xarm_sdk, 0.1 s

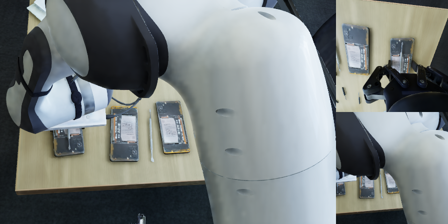R 465 258 9, -1 0 -100, -12 99 0, 71. Camera -32 211 850, 53 -21 -82, -9 -98 19
arm.set_servo_cartesian([464.8, 258.2, 9.1, 179.9, -0.4, -173.1])
arm.set_gripper_position(674)

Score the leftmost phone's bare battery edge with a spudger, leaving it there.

arm.set_servo_cartesian([464.0, 257.4, 8.7, 179.9, -0.4, -173.1])
arm.set_gripper_position(776)
